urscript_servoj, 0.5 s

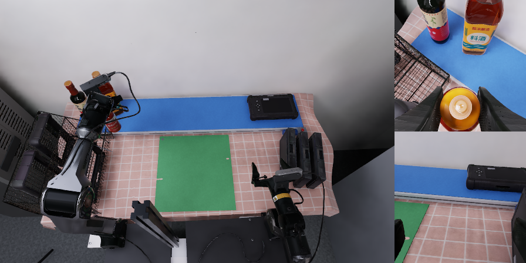R joints 2 0 2 -2 15 -1, 183 -280 164, 96 7 -25, 8 -100 3, 100. L joints -10 85 -84 26 64 -48, 379 311 297, 52 33 -78, 53 -85 -1, 31. Camera -140 -20 965, 51 -1 -86, -5 -100 -2
servoj([0.0340, -0.0019, 0.0435, -0.0291, 0.2686, -0.0166]) # right
rq_move(0) # right
servoj([-0.1824, 1.4761, -1.4650, 0.4455, 1.1123, -0.8438]) # left
rq_move(176) # left

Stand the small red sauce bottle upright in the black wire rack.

servoj([0.0108, 1.5300, -1.5559, 0.3705, 1.1118, -0.7226]) # left
rq_move(255) # left
